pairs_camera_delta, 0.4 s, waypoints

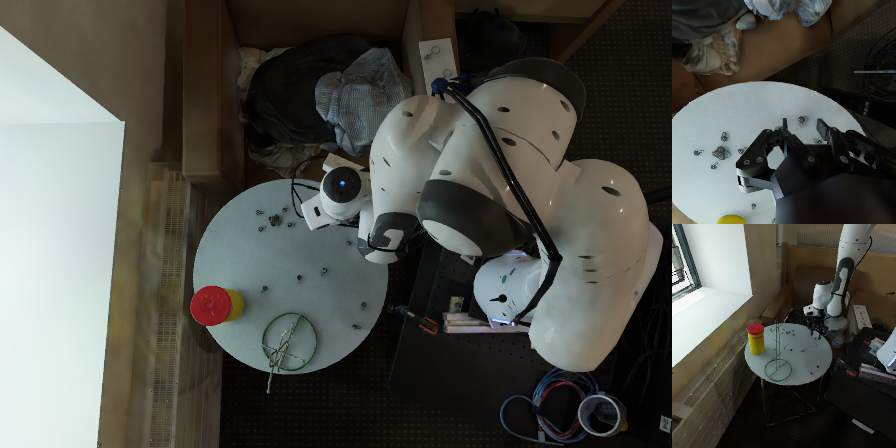R 16 -16 1092, 1 16 99, 91 40 -8, 56. Camera 1011, 0 -15 -99

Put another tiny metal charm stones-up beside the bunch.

position x=+4 y=+1 z=+9 rotation rx=+0.5 ry=-0.7 rz=-1.1 grip=+1
